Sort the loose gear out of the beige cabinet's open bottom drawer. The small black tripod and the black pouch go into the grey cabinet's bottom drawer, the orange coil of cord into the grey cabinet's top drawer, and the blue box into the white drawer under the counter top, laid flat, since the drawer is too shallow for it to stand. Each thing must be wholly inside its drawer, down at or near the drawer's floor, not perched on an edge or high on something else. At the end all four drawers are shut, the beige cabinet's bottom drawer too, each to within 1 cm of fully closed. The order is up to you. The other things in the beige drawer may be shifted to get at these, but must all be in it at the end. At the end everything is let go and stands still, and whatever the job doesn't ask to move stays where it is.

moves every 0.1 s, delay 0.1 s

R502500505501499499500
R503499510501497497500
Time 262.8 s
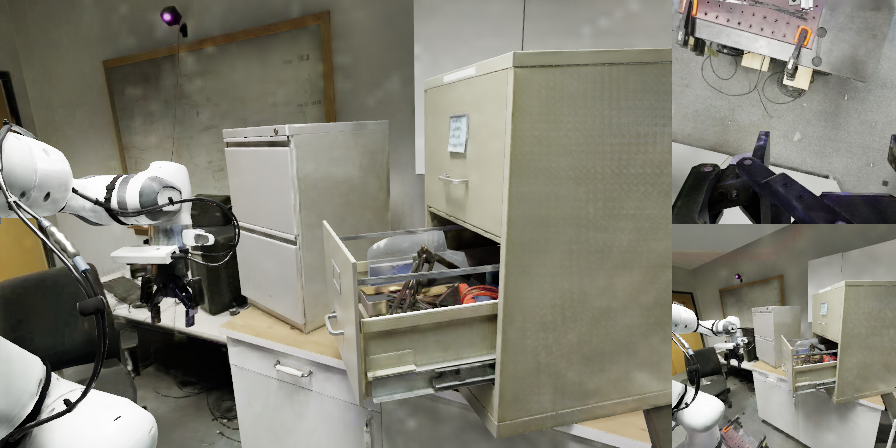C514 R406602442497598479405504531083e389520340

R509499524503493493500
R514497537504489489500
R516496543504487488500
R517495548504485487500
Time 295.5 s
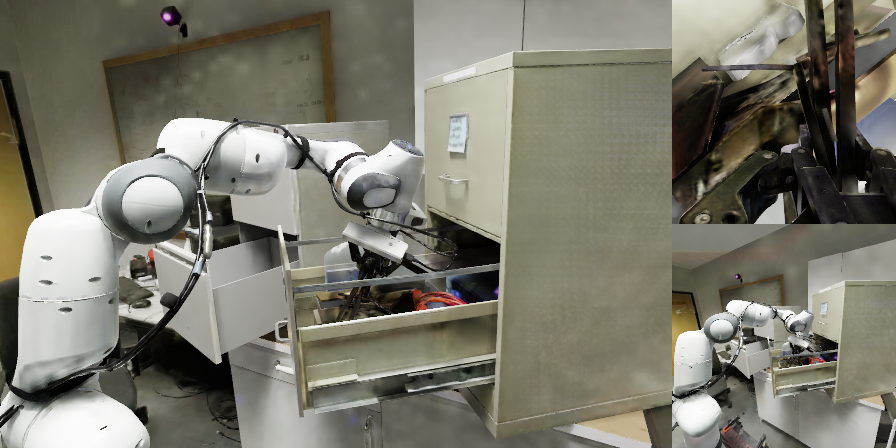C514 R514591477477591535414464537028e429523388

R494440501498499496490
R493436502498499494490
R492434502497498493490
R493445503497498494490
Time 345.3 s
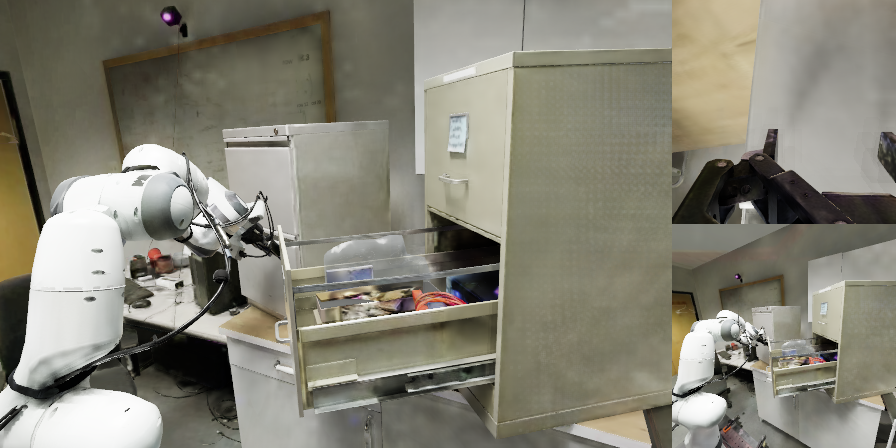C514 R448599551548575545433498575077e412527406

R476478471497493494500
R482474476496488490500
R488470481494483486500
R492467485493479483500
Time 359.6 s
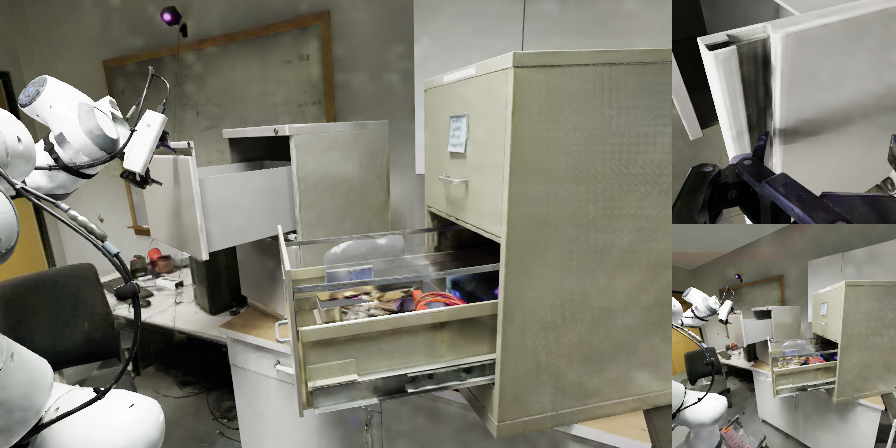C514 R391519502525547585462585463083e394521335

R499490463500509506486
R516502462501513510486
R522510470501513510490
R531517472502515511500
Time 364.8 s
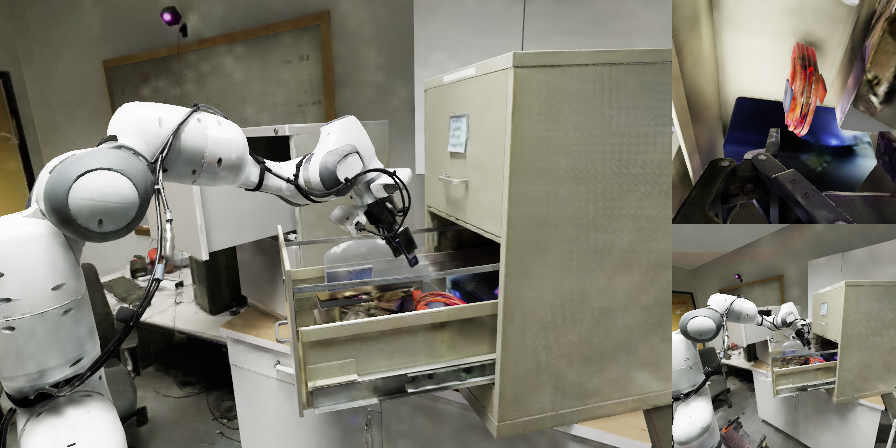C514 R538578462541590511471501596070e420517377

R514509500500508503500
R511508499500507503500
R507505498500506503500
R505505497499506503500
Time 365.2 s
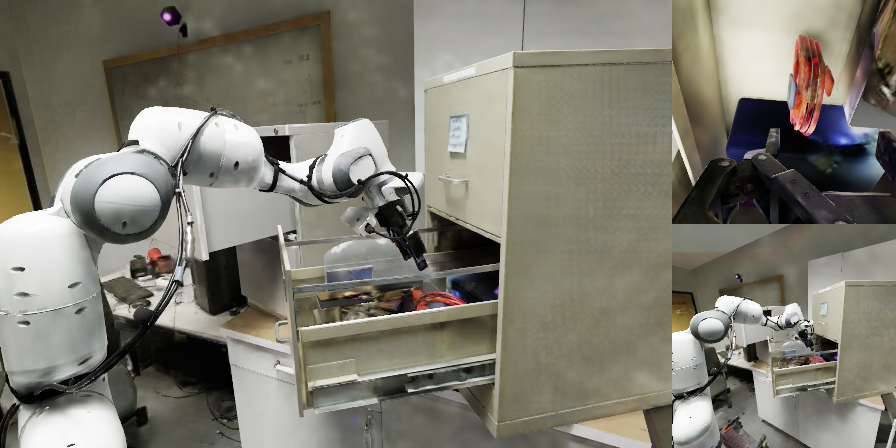C514 R543580463539591510475501597070e424519380

R505505497499506502500
R506505497499506502500
R505505497500506502500
R503504497500505502500
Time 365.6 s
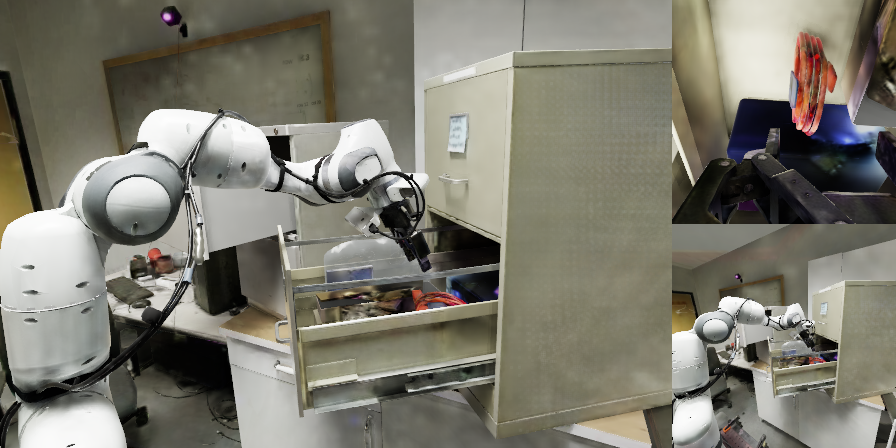C514 R545581463538592509477500597070e427520381

R501504497500505502500
R499503496499504501500
R498502496499504501500
R497502496499504501500
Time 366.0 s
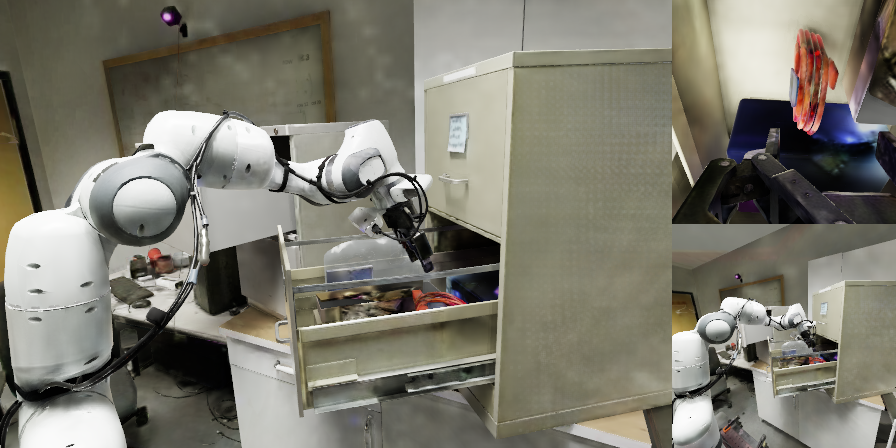C514 R546582464538592509477500597070e428521382

R497502496499504501500
R498501496499503501500
R499501497
hold
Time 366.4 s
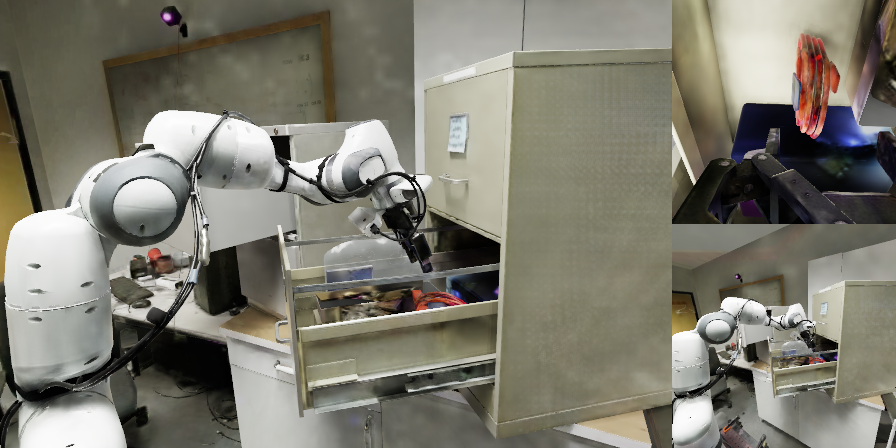C514 R545582463536593507480500598070e428521382

hold
hold
hold
R502504500
R504508500
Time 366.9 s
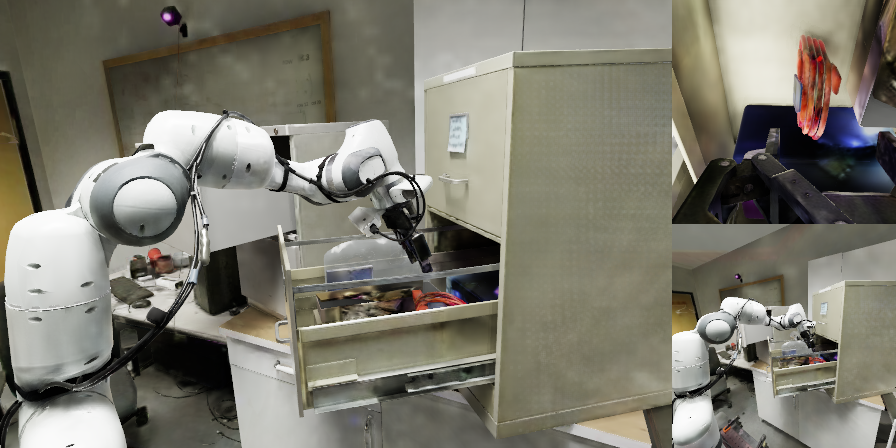C514 R545582462536593507481500598070e428521382

R509521501
R515533502
R517536502
R519538503
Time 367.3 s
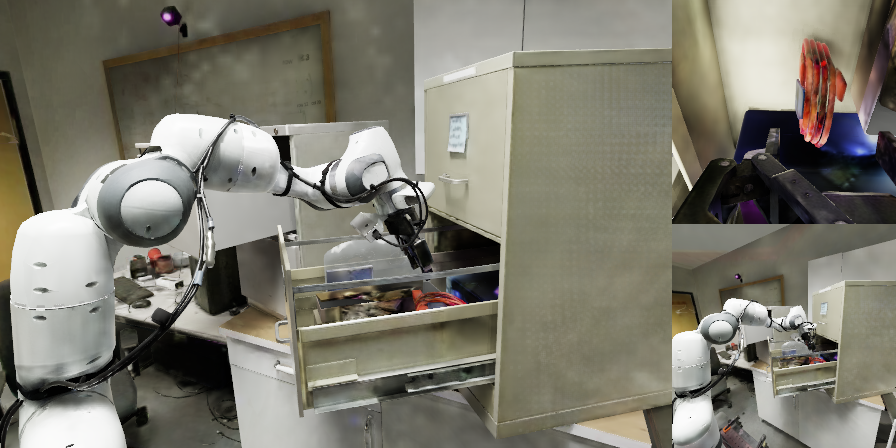C514 R547587463535593505481501598070e430522384

R517534502502499498500
R514529502502499497500
R511522500502499497500
R508517500501499497500
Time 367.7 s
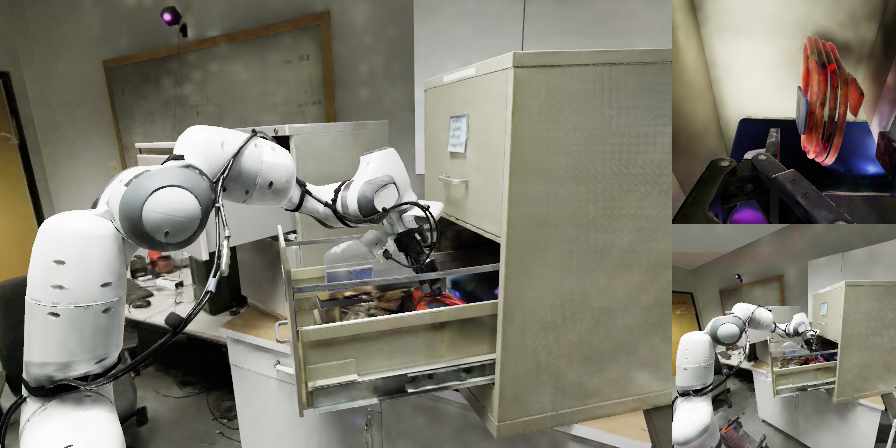C514 R552599464535593506481501598070e434524386

R507514499
R506511499
R506511499
R506510499
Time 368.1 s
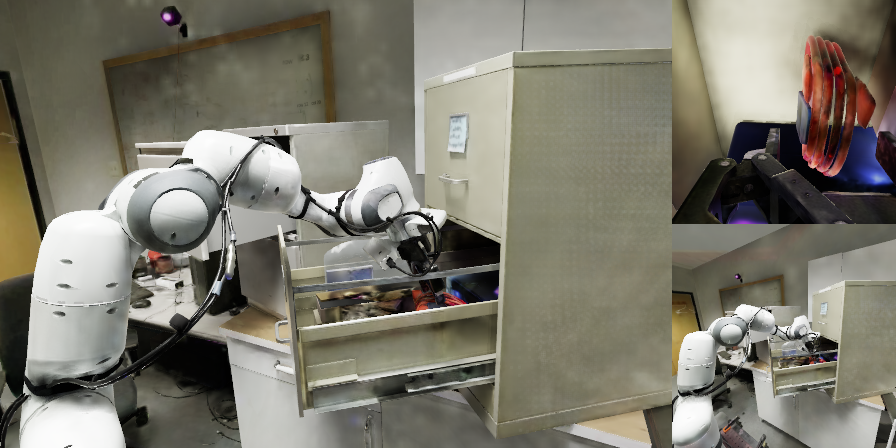C514 R553602464536593505481502598070e436525387

R506510499
R506510499
R505508499
R504506499
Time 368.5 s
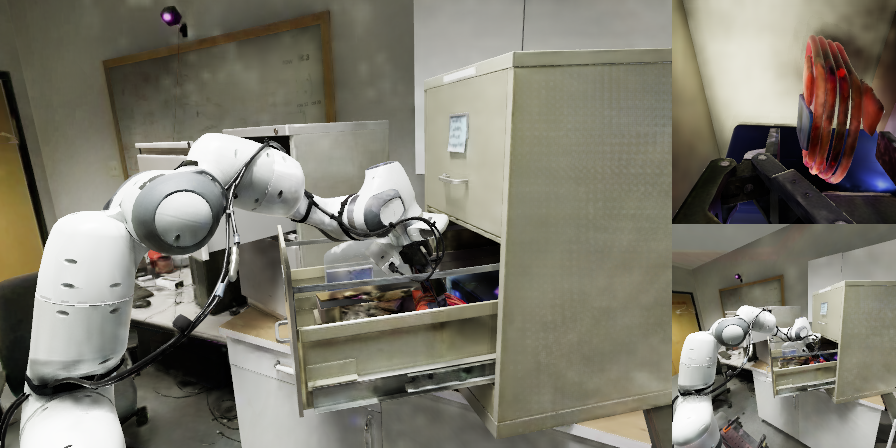C514 R554605464536593505481502598070e437526388

R503503499
R502502498502499498460
R501501498502500499460
R499501498501500499460
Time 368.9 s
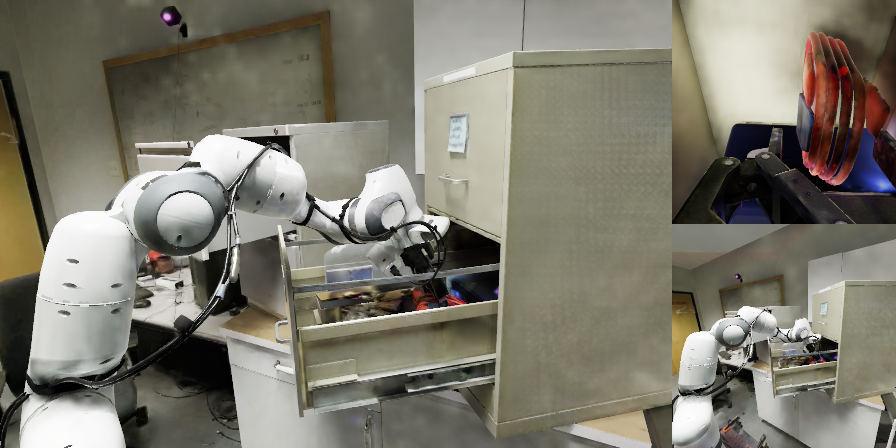C514 R555606464537593506480501598062e437526388

R498499498501500500460
R497498499500500500460
R497497499500500500462
R497498499500500500471
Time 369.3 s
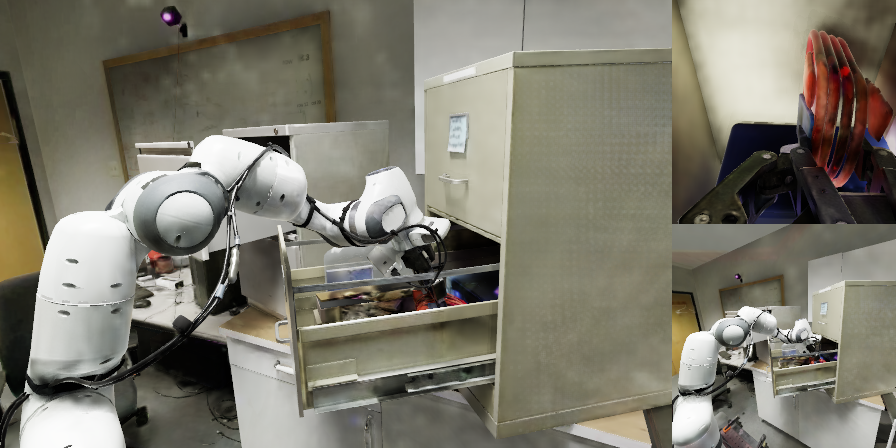C514 R556606464537593507480501598027e437526388

R497498499500500500476
R498498499500500500476
R498498500500500500476
R499498500
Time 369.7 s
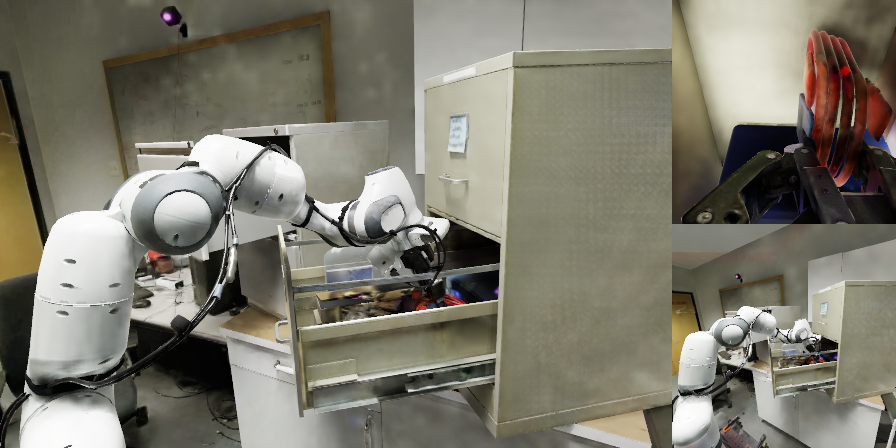C514 R555606464537593507480501598024e437526388

R500498501
R500498501
R500498501
R500498501
R500498501
R501498501
R501498500
R501498500
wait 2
R500496500
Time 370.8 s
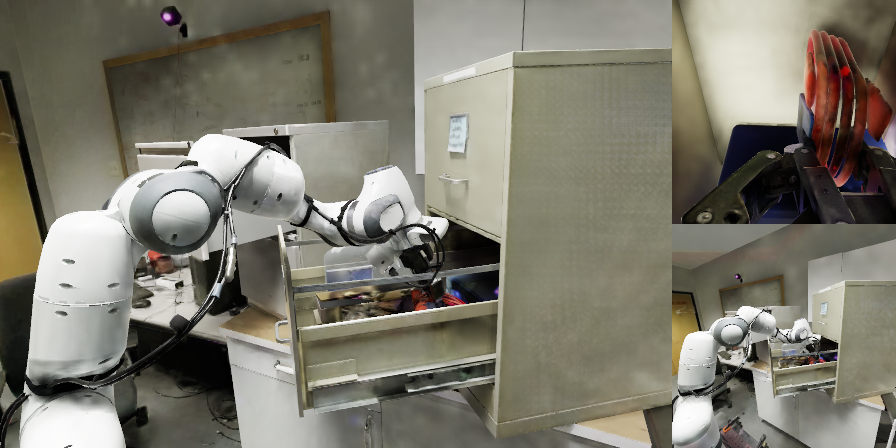C514 R555606464537592507480500598024e436525387

R499492500
R494480499
R490469498500499501490
R485456498500497501490
R481448498500494501490
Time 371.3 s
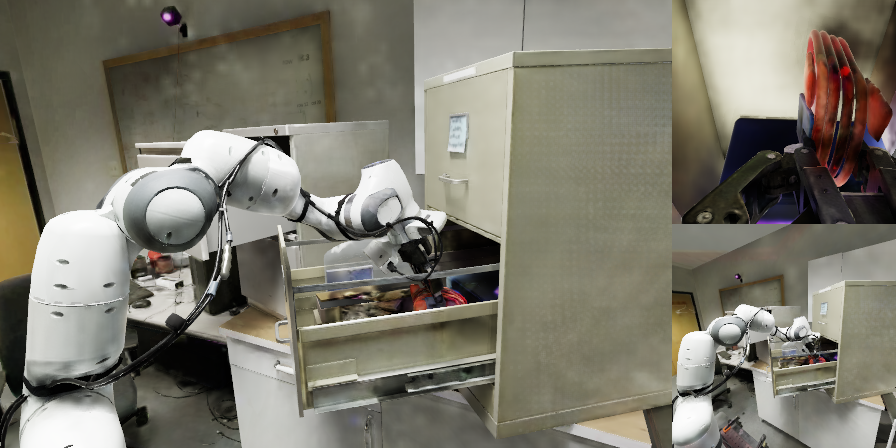C514 R553599463538592507481500598024e434524386

R476442499500490501490
R472440500500488501490
R469438501500485501490
R468437501500483501490
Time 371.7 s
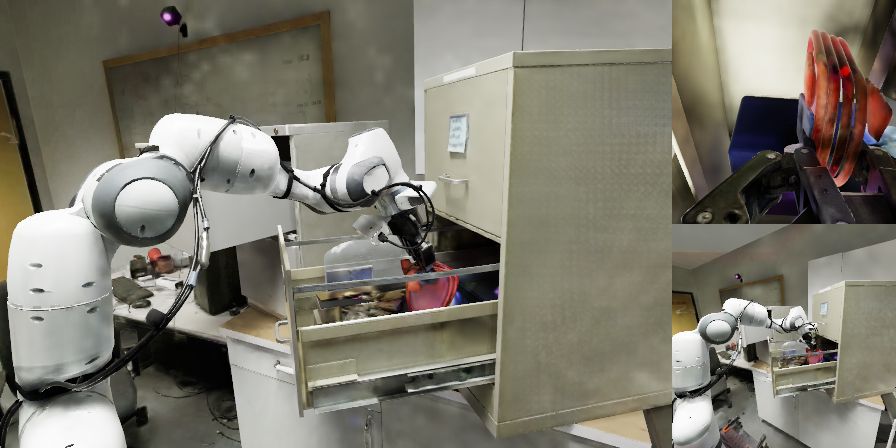C514 R548583462539592510475501597024e428520382

R468436502500482501490
R468436502500481500490
R474449503500484500490
R480461505500486501490
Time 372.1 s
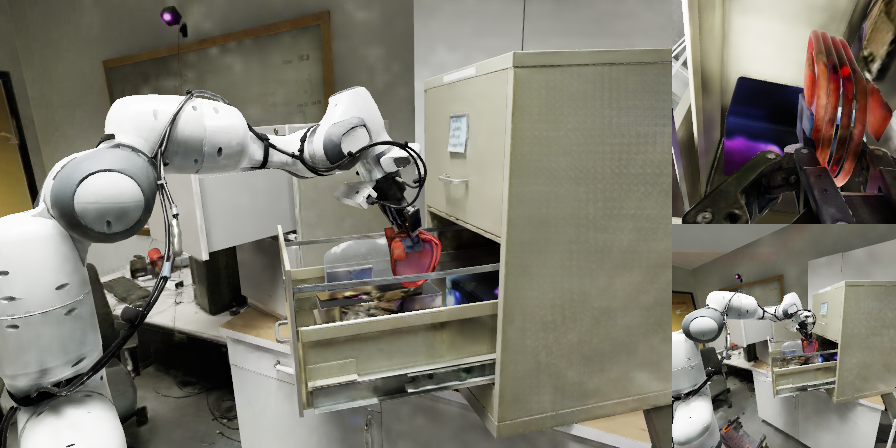C514 R539563461539591515461501592024e420517376

R489480506500490502490
R496493507500493502490
R500501508500495502490
R501503508500495502490
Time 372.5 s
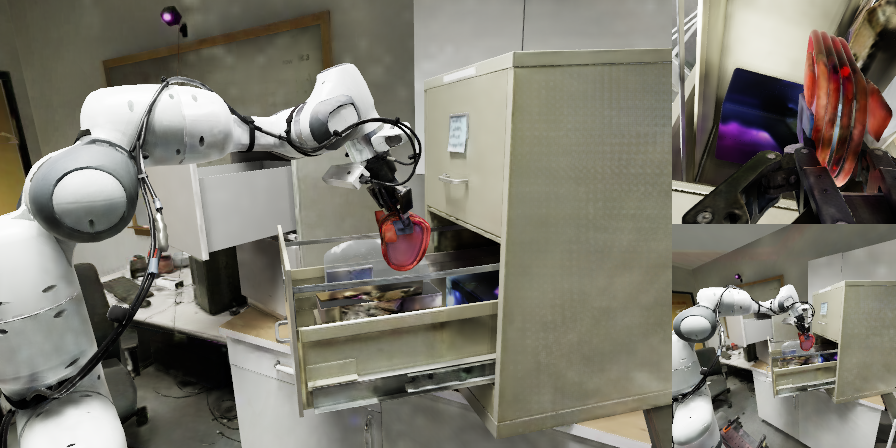C514 R534555460538591518455501589024e417516374

R502503508500496502490
R502503508500496502490
R503502507500497501490
R503500506
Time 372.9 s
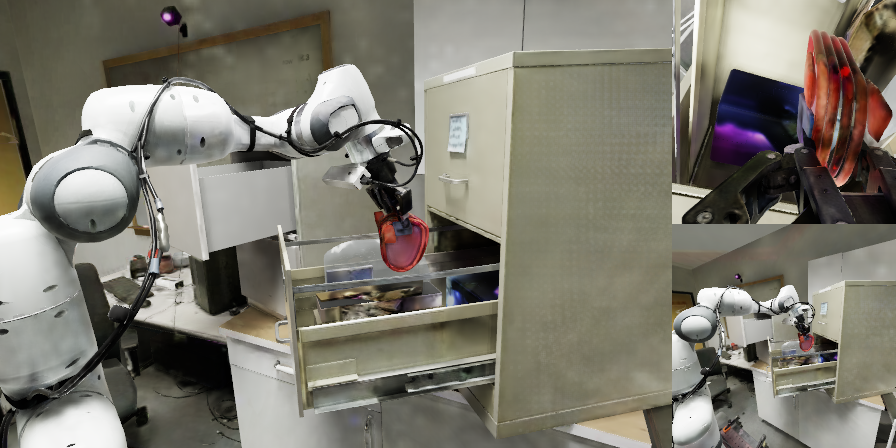C514 R534556461537591518453501588024e418517374

R503499504
R502498501
R501498500
hold
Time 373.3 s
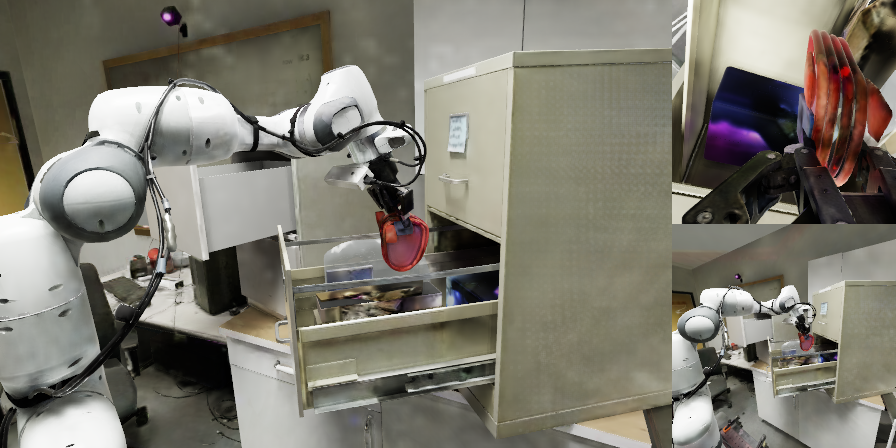C514 R535556463536591519452501588024e419517375

hold
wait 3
R496498501501499500490
R492496503501498500490
R483488509501495499490
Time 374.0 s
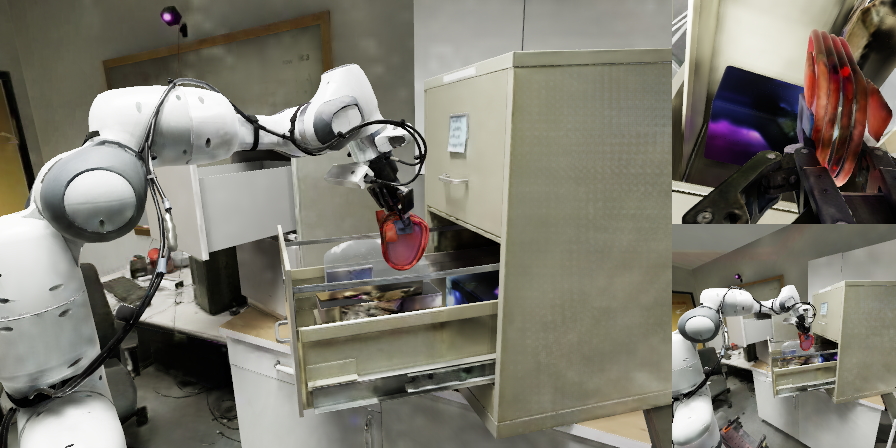C514 R535555463536591519451501587024e419517375

R474481514502492498490
R465474518502490497490
R460471519502488496490
R458470519502488496490
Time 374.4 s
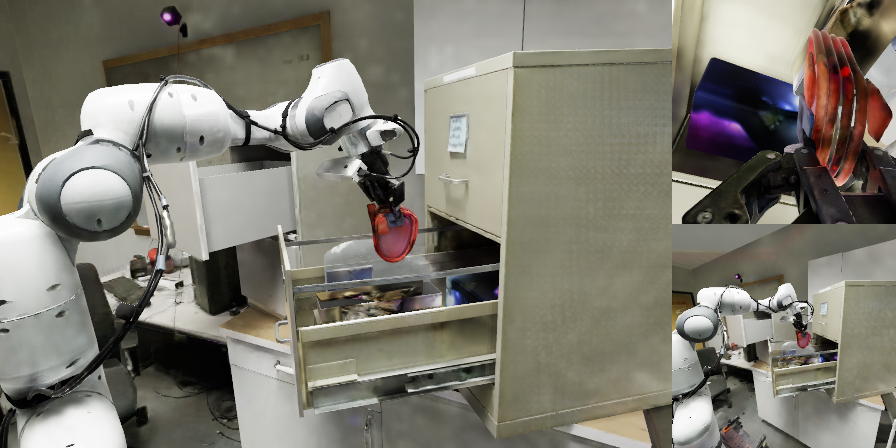C514 R529551468536590524445500583024e417517375

R458472518502488496490
R459473517502488497490
R460475517502488497490
R461475517503488497490
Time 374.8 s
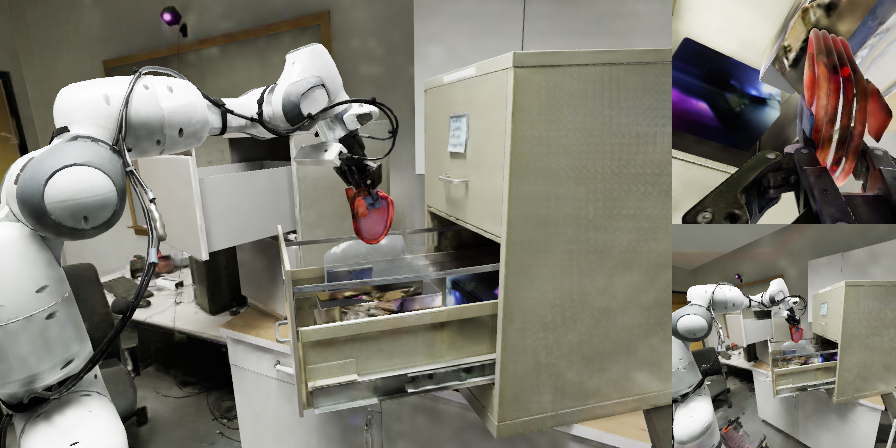C514 R517542475536588530435501576024e412516373

R461474518503488496490
R461474518502488496490
R462473519502488496490
R462473519502488496490
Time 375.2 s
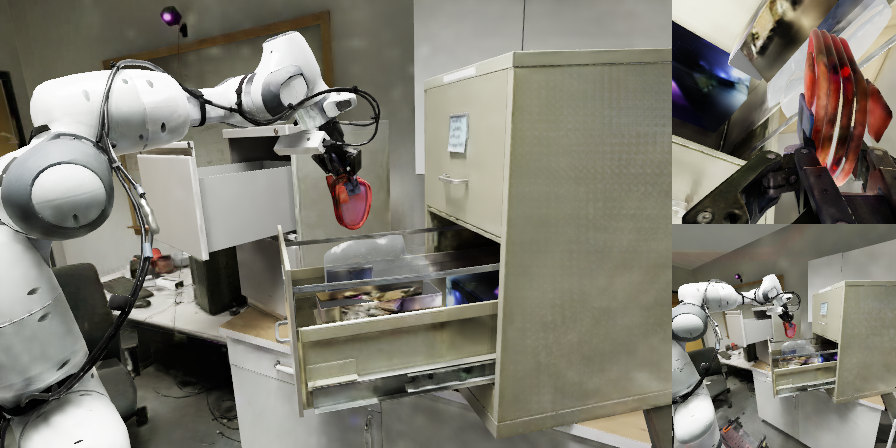C514 R504533483535586538425502566024e408515371

R463473520503488497490
R463473519503488497490
R464472519503488497490
R464472519502488496490
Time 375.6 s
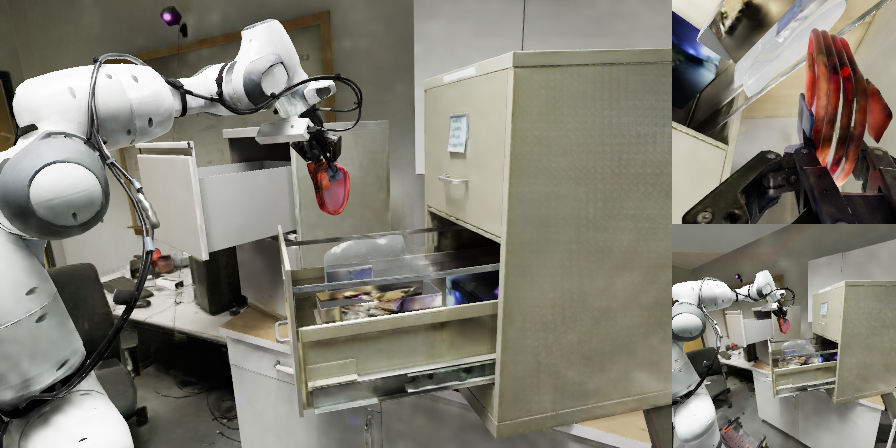C514 R494526489533584543418502557024e407515370

R464472520502488496490
R464472521502488496490
R465472521503488497490
R466472522503488497490
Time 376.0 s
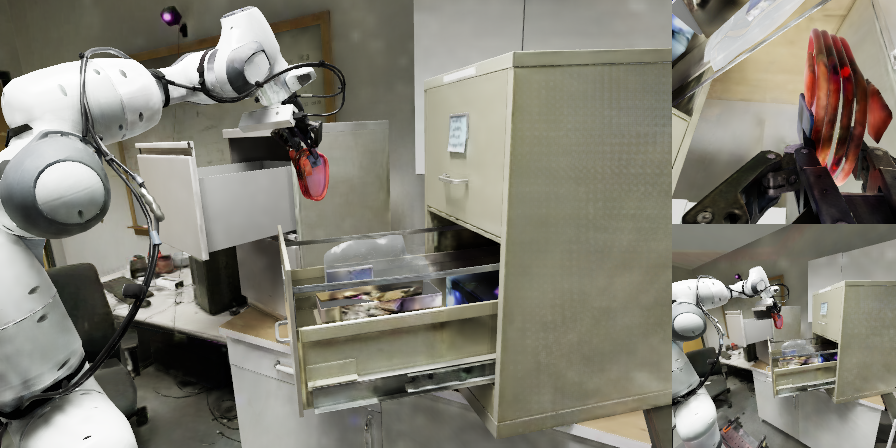C514 R481517496530582550411505545024e405515370

R467472523503488497490
R467473524503488497490
R467473526503488497490
R468473527503488497490
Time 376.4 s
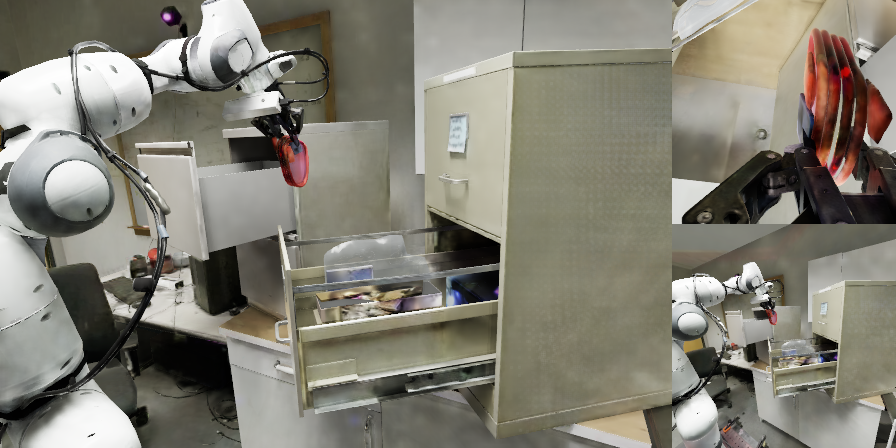C514 R471509501526580555407506536024e405515371

R468472527503488497490
R468473528503488497490
R468474529502488497490
R468476529502488497490
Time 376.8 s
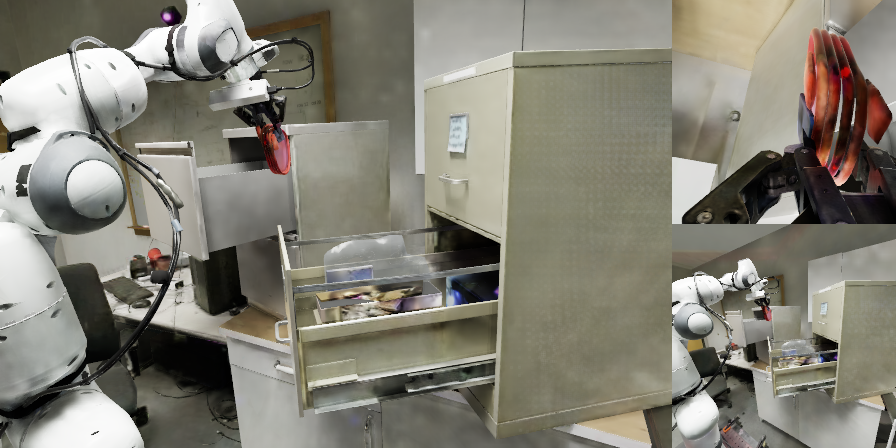C514 R459502507522578559403509524024e406516375

R468479530502487497490
R468482531502486497490
R469485531502486497490
R467490532501486497490
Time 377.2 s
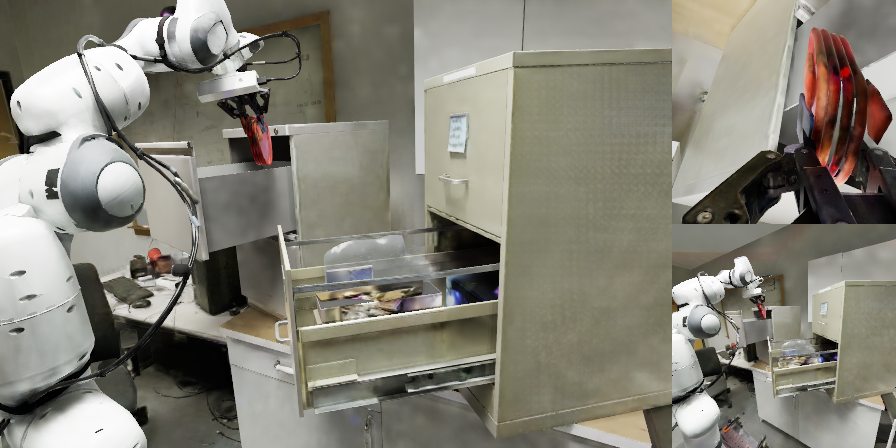C514 R448496514515576563401511510024e408517380

R465494533501485497490
R467496532500485497490
R467503531499484497490
R468509530498484497490
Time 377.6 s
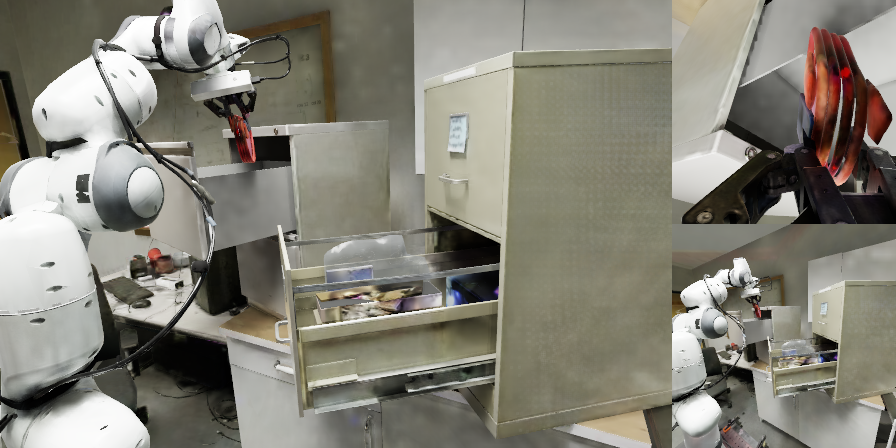C514 R436495522506576564401513494024e411519387

R471511529498485497490
R472519526497485497490
R474524524495485497490
R477526521495486496490
